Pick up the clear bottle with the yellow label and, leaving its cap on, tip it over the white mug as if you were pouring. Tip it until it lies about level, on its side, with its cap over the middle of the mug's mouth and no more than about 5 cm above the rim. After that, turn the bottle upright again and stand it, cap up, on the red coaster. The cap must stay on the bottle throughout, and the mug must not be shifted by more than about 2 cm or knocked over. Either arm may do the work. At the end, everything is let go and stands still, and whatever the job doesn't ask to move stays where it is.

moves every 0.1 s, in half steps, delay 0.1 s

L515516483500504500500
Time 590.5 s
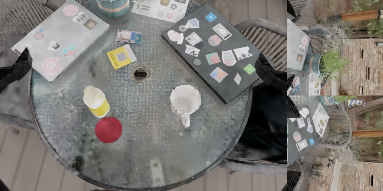C570 R581628332476528593597501524095e572655215 L419625336528524593596501471095e424657215

L529530467498508500500
L551558440494516502500
L565572423494524504500e496488374
L570584415490530502500e476472367
L564586415488534505500
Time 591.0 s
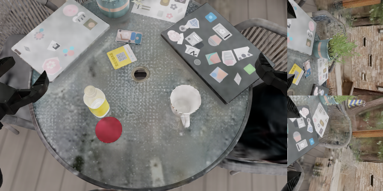C570 R581628332476528593597501524095e572655215 L434640320546528584587502452095e423654196

L566586415488540507500
L568588415488544505500
L563578423488542505500e435452445
L555570432488538505500e428454463
L536550450492524504500
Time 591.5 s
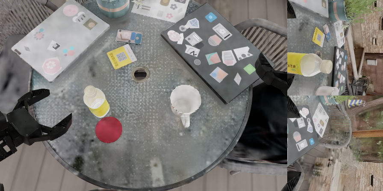C570 R581628332476528593597501524095e572655215 L450657301570536561565501424095e415646180

L523534469494510500500
L511516485
L504506494
hold
hold
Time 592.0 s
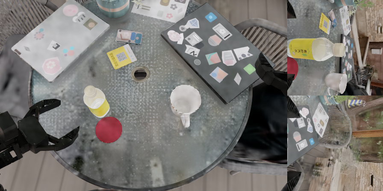C570 R581628332476528593597501524095e572655215 L453661299572537558563500422095e411644179

L518510509
L537520518
L556526534500502500500
L566532545e494524552
L564528545502502500489e494522554
L556526540502502500489
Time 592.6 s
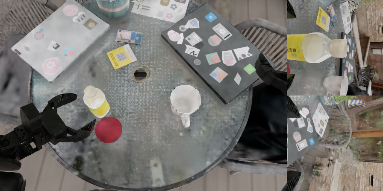C570 R581628332476528593597501524095e572655215 L466668308572538558563500422091e412648186

L539518528500502500460
L525508519500502500460
L510502510500500500461
L504502504500500500479
L502500502500500500484
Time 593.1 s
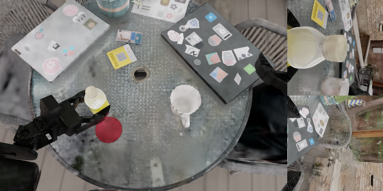C570 R581628332476528593597501524095e572655215 L470670311573538558562500422057e412650191

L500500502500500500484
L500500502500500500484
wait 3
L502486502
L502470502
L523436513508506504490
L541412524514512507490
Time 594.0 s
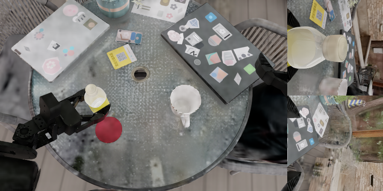C570 R581628332476528593597501524095e572655215 L472665312572539557562501421057e411651197

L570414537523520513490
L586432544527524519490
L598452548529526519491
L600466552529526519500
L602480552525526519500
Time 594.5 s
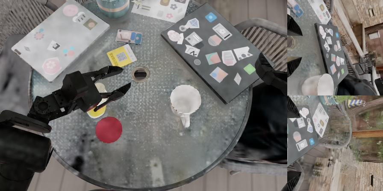C570 R581628332476528593597501524095e572655215 L495650325578538550540530414040e408652218

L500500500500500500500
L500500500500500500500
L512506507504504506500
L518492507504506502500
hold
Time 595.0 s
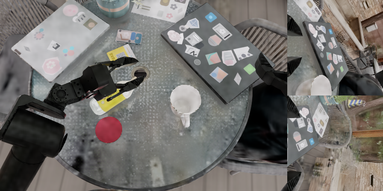C570 R581628332476528593597501524095e572655214 L498649326578539549538533413040e409651226

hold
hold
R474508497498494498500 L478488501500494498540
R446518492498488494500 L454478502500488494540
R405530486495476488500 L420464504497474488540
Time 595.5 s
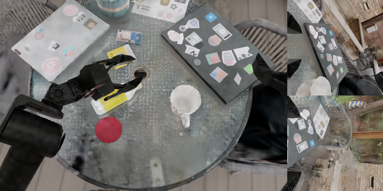C570 R574630331471529591595499530095e575655213 L491646327576536554544531416073e409652222

R379540483493468484500 L394458507495464486527
R367542482491460480500e559482479 L384454507497460484515
R367544480491454476500e574474499 L382458509497458482507
R377542479491452474500 L382462509495458480500
R381542481489452476500 L380462511495458480500
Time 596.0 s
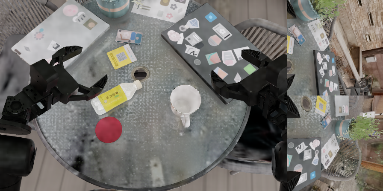C570 R542641326447544572575486564095e587649214 L462635330557529577575518437095e413654211

R391536485489452476500 L379464515497460482500
R397534487489450476500 L379466515497462484500
R405532486491450476500 L379470517497464486500e511504512
R411530488491452474500 L379466519499468486500e499500524
R415530488491452474500 L389472517500474490500
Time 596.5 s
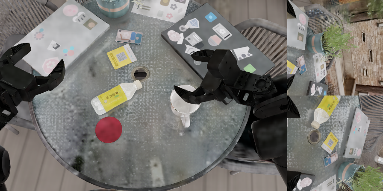C570 R518648322433561543541481589095e596640232 L435629334537525590592506461095e419656211

R419526490491452476500 L401478516500478492500
R424526491491452474500 L433484513500488494500
R426526493493452474500 L458490508500494496500
R426524493493452476500 L480494503
R428526491491454474500 L494498500e482494495
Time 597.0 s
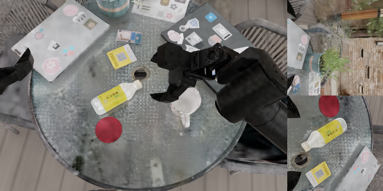C570 R498655319436577508494485599095e592628256 L419625336528524593596501471095e417655215

R430526493491454474500 Le480494491
R428526493491452476500 L494504498
R434526495493458478500 L498502500
R440524497493464480500
R454518498495480486500
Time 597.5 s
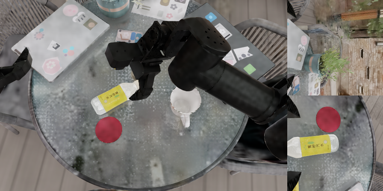C570 R480661316456587478453498588095e575618274 L419625336528524593596501471095e415655215

R466512502500494494500
R486508499e488484511 Le486494493
R496504500e500486508 Le486496493
R504500504 L494502498
L500500500
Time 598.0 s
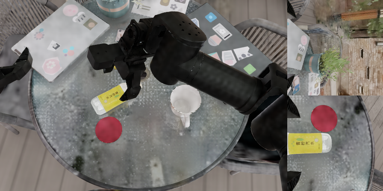C570 R476662316459588477451499587095e568615277 L419625336528524593596501471095e414654214

L500500500
hold
hold
hold
hold
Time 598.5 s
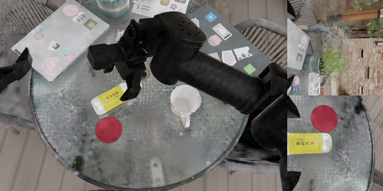C570 R476662316459588477451500587095e568615277 L419625336528524593596501471095e414654214

hold
R498518498500498498500
R496534494
R492554490498496500500
R492566490
R496566494498498500489
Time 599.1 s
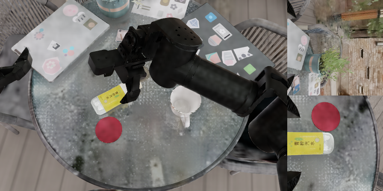C570 R475672315460588477449500586095e567618276 L419625336528524593596501471095e414654214

R498558494498498500489
R498540496500500500460
R498526496500500500460
R496510496500498500462e498494504
R496504496500500500479e500492504
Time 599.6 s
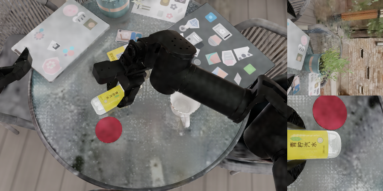C570 R475681315460589476449500586057e566621275 L419625336528524593596501471095e414654214

R500502496500500500484
R500502498498500500484
R500502498498500500484
hold
hold
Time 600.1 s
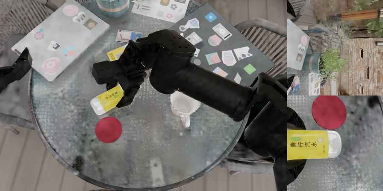C570 R475681315460588476449500586057e567619276 L419625336528524593596501471095e414654214

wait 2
R500484498
R500466498
R504424498510494500490
R508390500520490501490
R508390500536482500490
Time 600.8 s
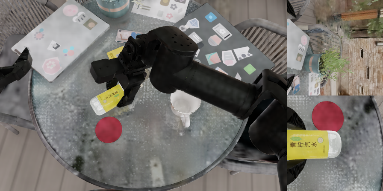C570 R476669313462590479447497585057e570616276 L419625336528524593596501471095e414654214

R512408495546476500490
R513426487546474498490
R517438487546474498490
R517446487546474498490
R517454485546474498490
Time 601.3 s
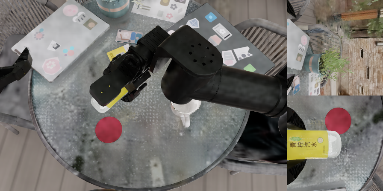C570 R481652312465593509430467564057e582607276 L419625336528524593596501471095e414654214

R517460483546474498490
R519464483546474496490
R519470481546474496490
R519474479546474498490
R521482477546474498490
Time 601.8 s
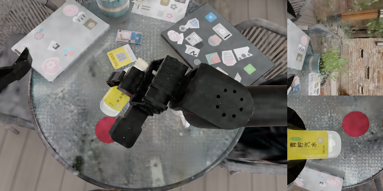C570 R486644308461584539419449528057e594602272 L419625336528524593596501471095e414654214

R521486477546474496490
R523494475544476496490
R523498477544476496490e550508454
R525510473542476496490
R525520471538478496490
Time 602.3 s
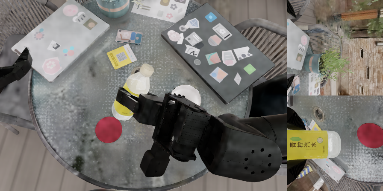C570 R492642303451560563416449483057e606602262 L419625336528524593596501471095e414654214

R521522477526484497490
R515520483516490497490
R508508494508494500490
R502504496
R500496500
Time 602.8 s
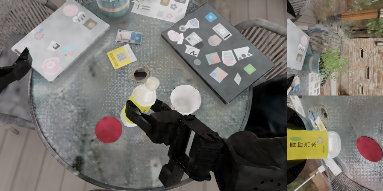C570 R494646301447555565417452473057e612603254 L419625336528524593596501471095e414654214

R500494500
R500494500
R500496502
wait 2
R506498502494504506490
R512498501487506515490
R520500499477510525490
R524502499471512531490
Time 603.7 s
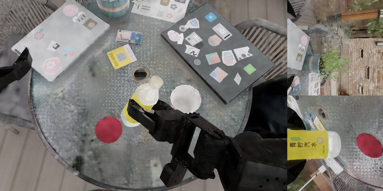C570 R497645301444555562421441481057e615602250 L419625336528524593596501471095e414654214

R526504499469512533490
R524504501470514535490
R522506501469514533490
R522508499469514533490
R524508503469514533490
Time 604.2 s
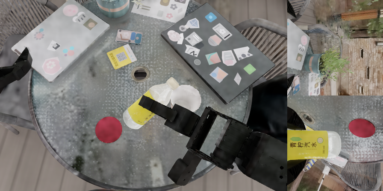C570 R502647300432551553447416513057e623598238 L419625336528524593596501471095e414654214

R524512503469514533490
R524514503469514533490
R526516501467512533490
R526516503471512529490
R526516505477512525490
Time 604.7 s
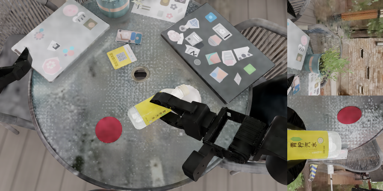C570 R508649300423542548477412541057e626596231 L419625336528524593596501471095e414654214

R518514501483508517490
R514514501488504509490
R506506500496502504490
R504504502
hold
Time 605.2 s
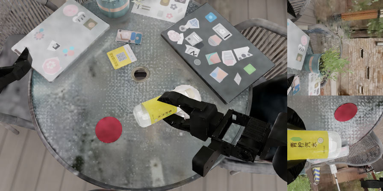C570 R510651300422540547484413547057e626595229 L419625336528524593596501471095e414654214

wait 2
R490498496506496496490
R482492495514492491490
R464486490527482483490
R453484488537478476490
R447486486539476476490
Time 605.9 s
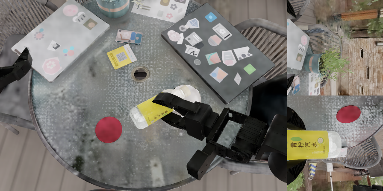C570 R503648299422542547466409523057e624598234 L419625336528524593596501471095e414654214

R447490486539474476490
R451494488539476474490
R451496488539476474490
R451498486539476476490
R453500488539476474490
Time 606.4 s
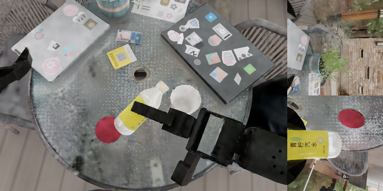C570 R492647296422543546446417484057e620602243 L419625336528524593596501471095e414654214

R456506490539476474490
R456506492539476474490e470520539
R460512492539476472490e468520537
R458508494541476474490
R460512494541476476490
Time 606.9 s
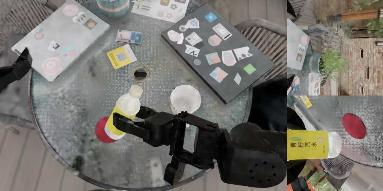C570 R480649294423545545437450441057e611605255 L419625336528524593596501471095e414654214

R460516492541476474490
R464522492539478472490
R462522492539476474490
R470530493537478476490
R476534495535480476490
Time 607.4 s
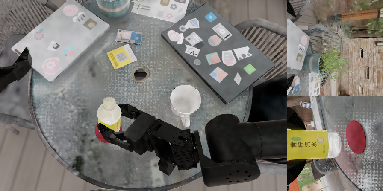C570 R472654292424546545443486419057e603607263 L419625336528524593596501471095e414654214

R484546495521488485490
R488552499510494494490
R496550496
R500534496
R500516498
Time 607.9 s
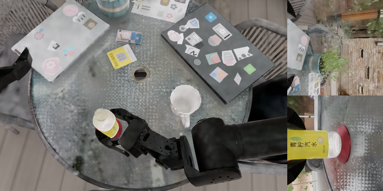C570 R469664291424547546448499415057e598609266 L419625336528524593596501471095e414654214

R500508498
hold
hold
R498502500500500500518
R498502500500500500518
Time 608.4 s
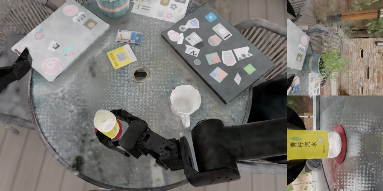C570 R469665291424547546448499415058e597610266 L419625336528524593596501471095e414654214

R498502500500500500515
R500502500500500500507
hold
hold
hold
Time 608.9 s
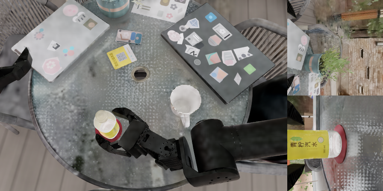C570 R469665291424547546448499415074e598610266 L419625336528524593596501471095e414654214

hold
R514492491500500500520
R525484485500500500520
R545466472500500500516
R560450463502500500507
R562440461
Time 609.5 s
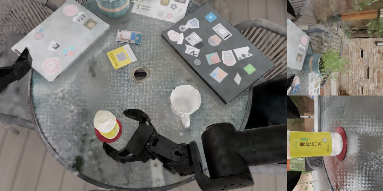C570 R479658285425547546448499415095e606605260 L419625336528524593596501471095e414654214

R558434463
R541444472
R523456483
R510474494
R502488500
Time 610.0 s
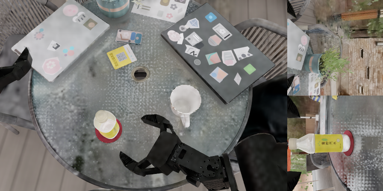C570 R487648280424547546448499415095e616598252 L419625336528524593596501471095e414654214

hold
hold
hold
hold
hold
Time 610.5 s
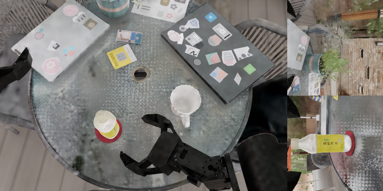C570 R487648280424546546448500415095e616597252 L419625336528524593596501471095e414654214

hold
hold
hold
hold
hold
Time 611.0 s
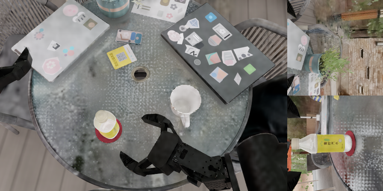C570 R487648280424546546448500415095e616597252 L419625336528524593596501471095e414654214

hold
hold
hold
hold
hold
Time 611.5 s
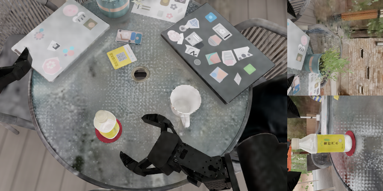C570 R487648280424546546448500415095e616597252 L419625336528524593596501471095e414654214

done
